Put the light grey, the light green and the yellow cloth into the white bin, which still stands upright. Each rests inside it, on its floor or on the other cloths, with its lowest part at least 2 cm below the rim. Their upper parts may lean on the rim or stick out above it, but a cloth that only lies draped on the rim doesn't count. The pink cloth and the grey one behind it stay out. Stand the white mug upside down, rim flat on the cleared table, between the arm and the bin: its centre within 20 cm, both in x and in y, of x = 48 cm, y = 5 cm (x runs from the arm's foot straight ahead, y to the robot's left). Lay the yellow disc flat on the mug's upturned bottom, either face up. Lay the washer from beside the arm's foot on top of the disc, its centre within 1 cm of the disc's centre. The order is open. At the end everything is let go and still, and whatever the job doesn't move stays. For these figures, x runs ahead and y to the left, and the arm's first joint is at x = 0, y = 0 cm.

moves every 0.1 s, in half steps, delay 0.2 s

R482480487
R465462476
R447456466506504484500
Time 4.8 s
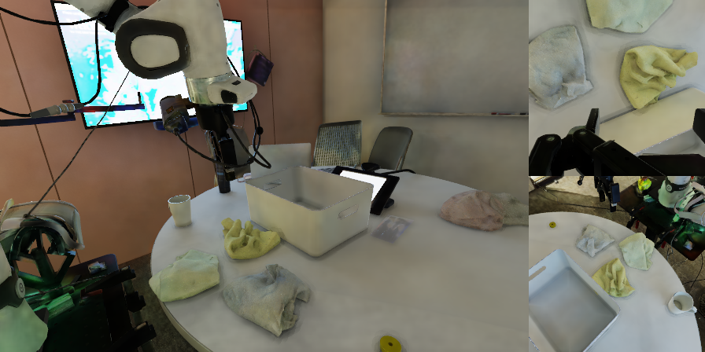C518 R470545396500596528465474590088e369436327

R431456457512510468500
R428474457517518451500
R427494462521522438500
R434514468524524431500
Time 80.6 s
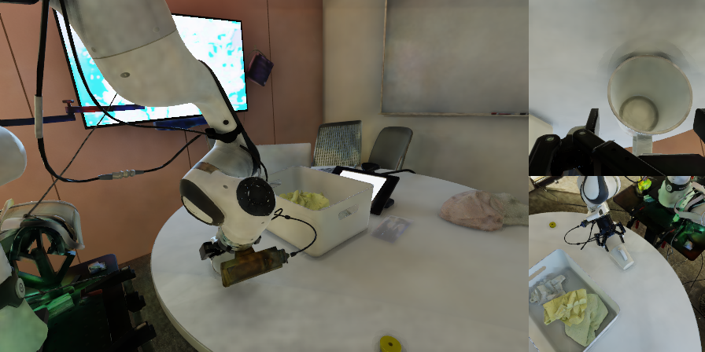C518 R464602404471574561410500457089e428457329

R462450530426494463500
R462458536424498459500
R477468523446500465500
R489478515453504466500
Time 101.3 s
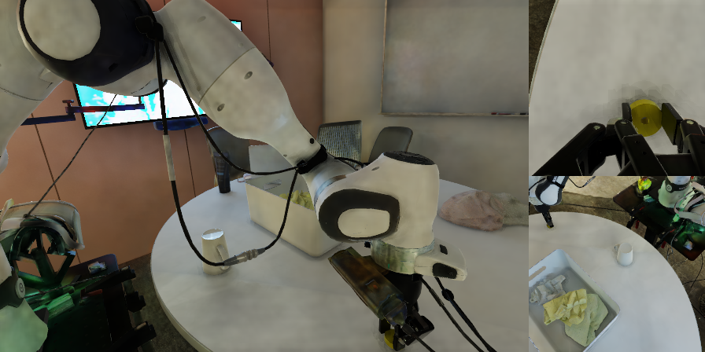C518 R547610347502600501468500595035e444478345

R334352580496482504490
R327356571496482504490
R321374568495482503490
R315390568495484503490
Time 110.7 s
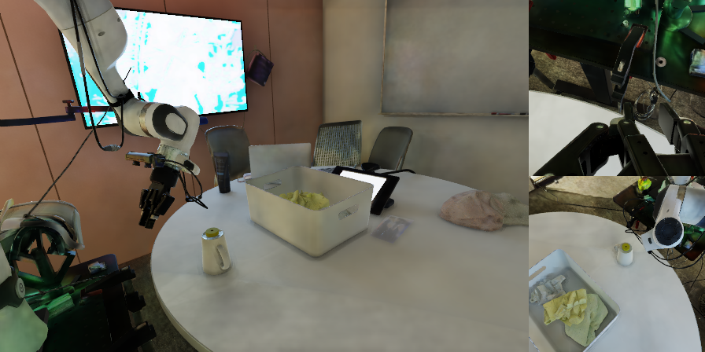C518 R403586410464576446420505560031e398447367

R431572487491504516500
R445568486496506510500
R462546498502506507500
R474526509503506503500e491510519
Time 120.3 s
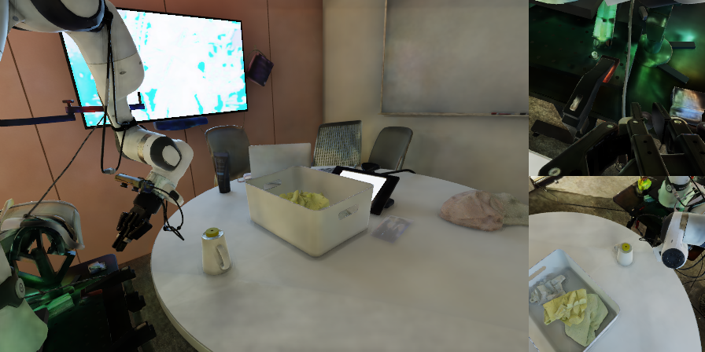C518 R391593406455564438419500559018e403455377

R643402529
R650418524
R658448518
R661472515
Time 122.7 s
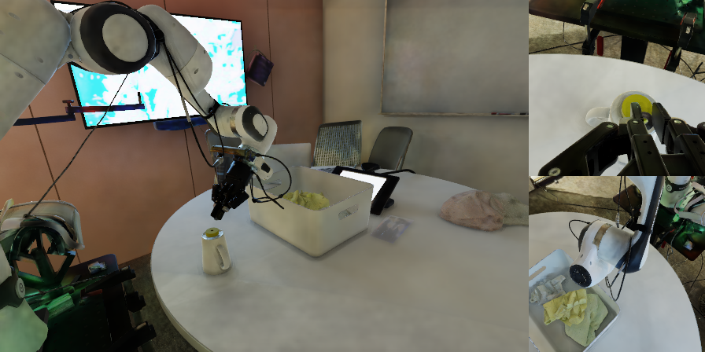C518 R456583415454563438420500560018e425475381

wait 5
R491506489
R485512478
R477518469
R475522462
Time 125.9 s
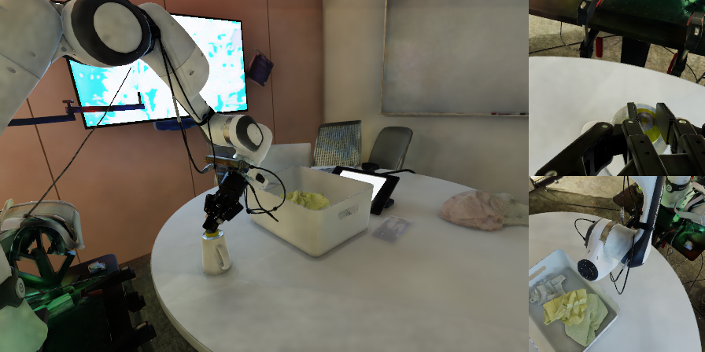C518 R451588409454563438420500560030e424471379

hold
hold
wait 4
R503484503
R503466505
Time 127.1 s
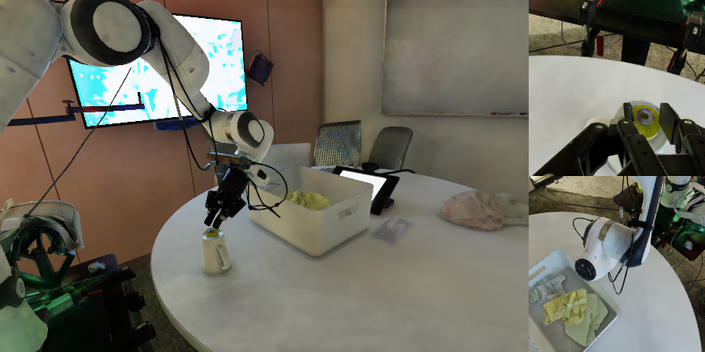C518 R454583411454564438420501560046e423471379

R521404543499498504538
R519412544499498504529
R509442532499498504520
R500470521499498507510
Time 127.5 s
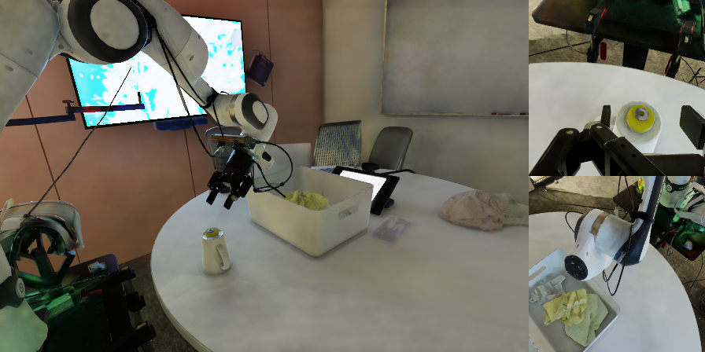C518 R459570416455565438420502560082e423470379

R493492510499500507500
R490502505498500509500
R490504505499500507500
R490502505499500507500
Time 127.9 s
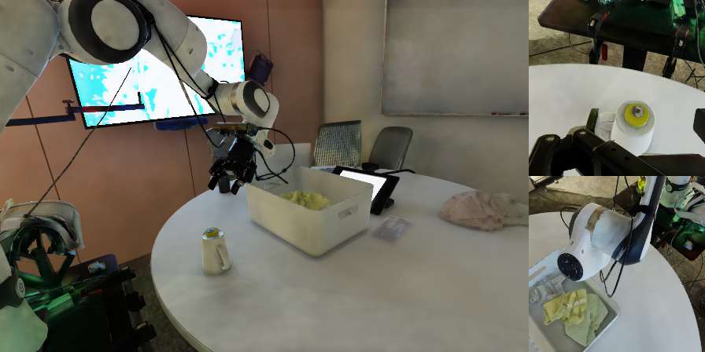C518 R459567418455565438420502560088e423471379

R492500506500500506500
R492498506
R495498506
R496498504
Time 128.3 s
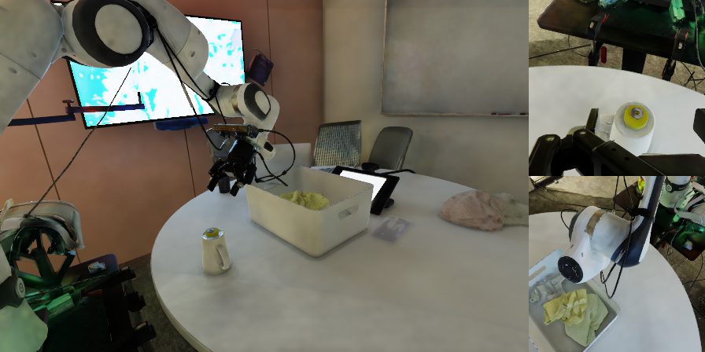C518 R459568418454563437420501560088e423472380

hold
hold
hold
hold
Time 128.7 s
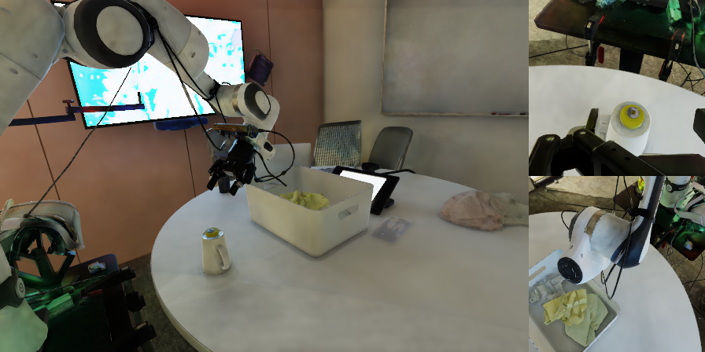C518 R458567419453563438420500560088e423472380

hold
hold
hold
hold
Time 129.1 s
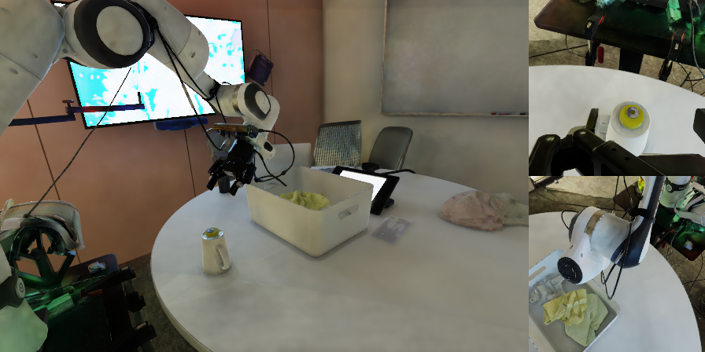C518 R458567419453563438420500560088e423472380

hold
hold
hold
hold
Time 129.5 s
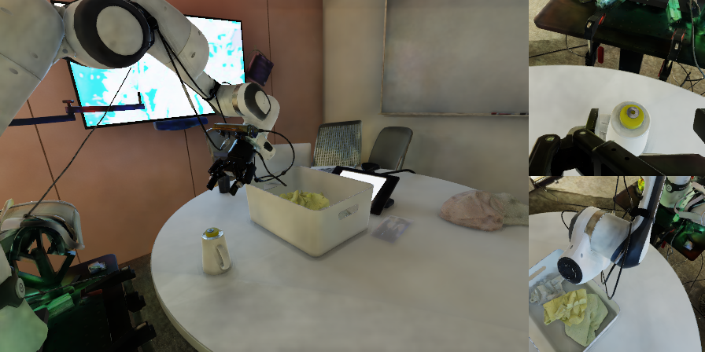C518 R458567419453563438420500560088e423472380

hold
hold
hold
hold
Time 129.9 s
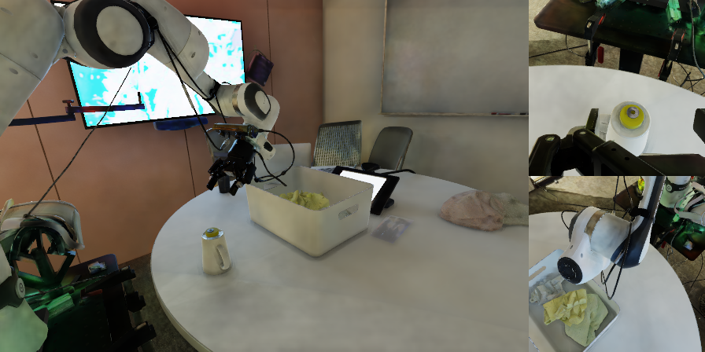C518 R458567419453563438420500560088e423472380

done
